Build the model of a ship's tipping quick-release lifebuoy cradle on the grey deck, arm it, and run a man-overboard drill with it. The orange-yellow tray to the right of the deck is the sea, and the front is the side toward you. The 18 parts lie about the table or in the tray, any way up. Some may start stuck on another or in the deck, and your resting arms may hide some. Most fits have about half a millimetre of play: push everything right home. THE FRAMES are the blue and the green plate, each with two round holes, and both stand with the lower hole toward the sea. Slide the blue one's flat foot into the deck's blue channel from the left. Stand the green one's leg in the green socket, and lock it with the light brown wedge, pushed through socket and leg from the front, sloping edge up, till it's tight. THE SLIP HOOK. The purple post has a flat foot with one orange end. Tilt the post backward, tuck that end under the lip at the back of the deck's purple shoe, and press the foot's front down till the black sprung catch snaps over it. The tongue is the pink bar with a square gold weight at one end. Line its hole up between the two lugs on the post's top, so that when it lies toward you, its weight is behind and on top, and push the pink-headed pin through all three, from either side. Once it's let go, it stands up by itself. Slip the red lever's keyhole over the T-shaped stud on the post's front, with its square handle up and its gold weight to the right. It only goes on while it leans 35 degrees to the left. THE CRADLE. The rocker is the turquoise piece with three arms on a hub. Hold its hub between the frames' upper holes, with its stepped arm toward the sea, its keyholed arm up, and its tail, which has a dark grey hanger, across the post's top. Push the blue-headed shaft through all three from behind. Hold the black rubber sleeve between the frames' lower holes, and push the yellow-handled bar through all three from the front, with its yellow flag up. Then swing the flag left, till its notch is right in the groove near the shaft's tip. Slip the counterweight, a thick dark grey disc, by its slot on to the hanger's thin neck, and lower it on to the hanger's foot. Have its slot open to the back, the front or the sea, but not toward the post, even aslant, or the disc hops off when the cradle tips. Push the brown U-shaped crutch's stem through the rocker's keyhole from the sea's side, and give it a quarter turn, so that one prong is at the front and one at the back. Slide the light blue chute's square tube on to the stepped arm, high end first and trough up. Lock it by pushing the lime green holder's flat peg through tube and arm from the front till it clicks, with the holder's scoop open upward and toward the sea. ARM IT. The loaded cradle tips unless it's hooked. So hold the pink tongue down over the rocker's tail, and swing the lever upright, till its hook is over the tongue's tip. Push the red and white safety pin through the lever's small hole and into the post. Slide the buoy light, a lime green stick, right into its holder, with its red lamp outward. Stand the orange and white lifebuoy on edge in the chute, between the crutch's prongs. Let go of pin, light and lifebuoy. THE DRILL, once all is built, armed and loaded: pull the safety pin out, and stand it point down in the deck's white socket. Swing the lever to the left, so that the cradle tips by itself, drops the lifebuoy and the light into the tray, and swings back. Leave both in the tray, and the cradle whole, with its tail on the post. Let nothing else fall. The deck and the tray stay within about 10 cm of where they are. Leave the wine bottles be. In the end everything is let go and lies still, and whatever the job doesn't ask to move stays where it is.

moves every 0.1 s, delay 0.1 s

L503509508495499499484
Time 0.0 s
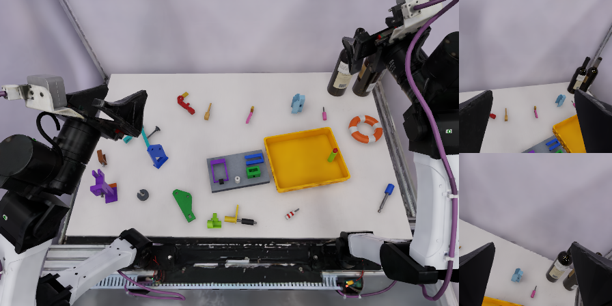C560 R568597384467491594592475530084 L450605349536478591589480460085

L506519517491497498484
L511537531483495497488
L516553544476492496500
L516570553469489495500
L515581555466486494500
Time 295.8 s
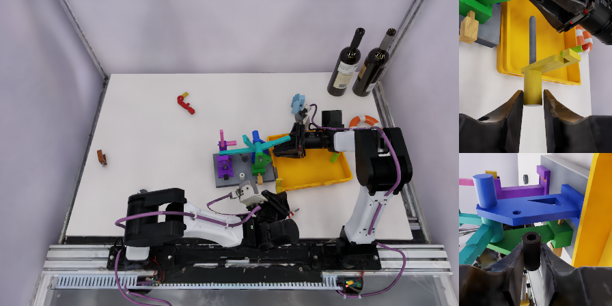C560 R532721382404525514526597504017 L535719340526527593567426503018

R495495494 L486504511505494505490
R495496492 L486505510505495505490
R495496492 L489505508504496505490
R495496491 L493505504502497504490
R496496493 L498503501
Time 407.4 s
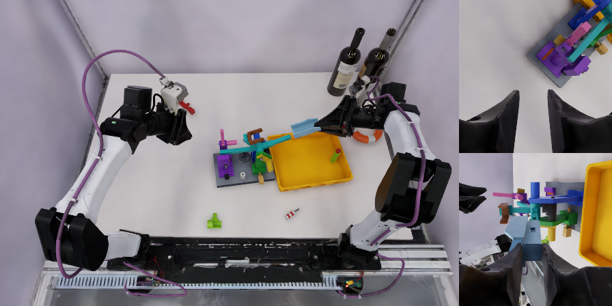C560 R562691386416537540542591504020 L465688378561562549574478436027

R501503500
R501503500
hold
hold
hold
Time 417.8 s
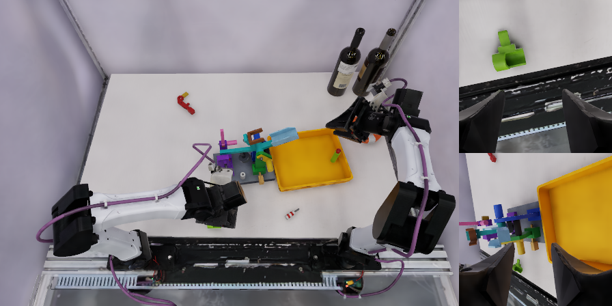C560 R581691387453559566571569489041 L488724317516592535598490483058

R563488501502531473500 L477524502525482505500
R543492500500522483500 L482518515519486503500
R528494500500516489500 L488512521513490502500
R517495501500510494500 L493506519509494502500
R512494501500508496500 L494504515507496502500
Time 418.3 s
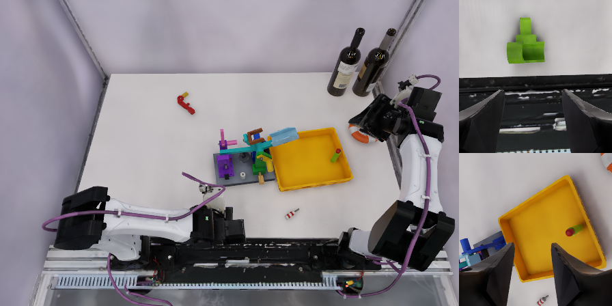C560 R596688386481565574580554474041 L484730315509587549600493495058

R509493501501507497500 L491503513507497504500
R509493502501506497500 L490504512506498505500
R507493502502505497500 L488504511506498505500
R505493502502503498500 L488504511506498505500
R503495501502502499500 L489503509506498505500
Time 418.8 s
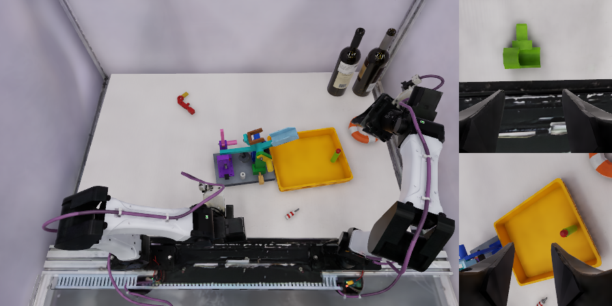C560 R598688386486566574580552470041 L484730316509586550600493496058

R501497502 L493501507504499504500
R500499502 L497500505503499502500
L498499502
hold
hold
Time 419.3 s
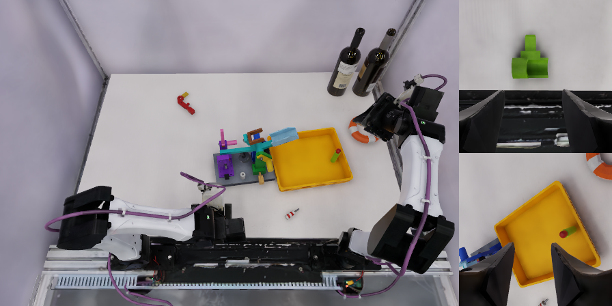C560 R599687386488565575580552469041 L483731318505584555600496497058

L499500498
hold
hold
hold
R499502499
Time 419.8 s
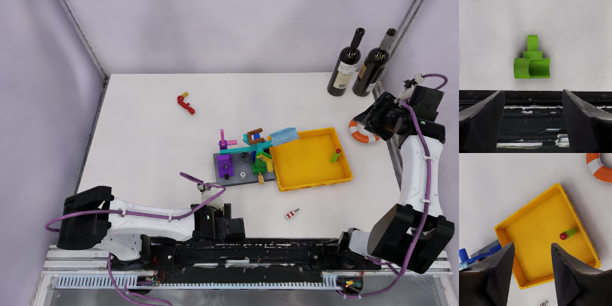C560 R599686386488564576580552469041 L482731318505584555600496497058

R499502499
R499502499
R499502499 L501502500
R499502499 L500505501
R499502499 L500512503
L501519504
L501525506
L503525507
R500502499 L505520506500502498500
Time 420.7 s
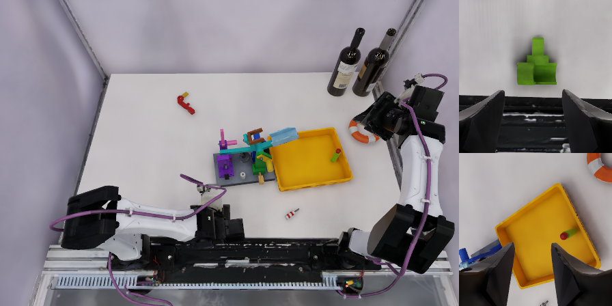C560 R599686386487564576580552469041 L480737320502584555600499499058

R500502499 L507514505500502497500
R500502499 L508508503500502497500
R500502499 L506505502500502497500
R500502499 L504503502
L502503501
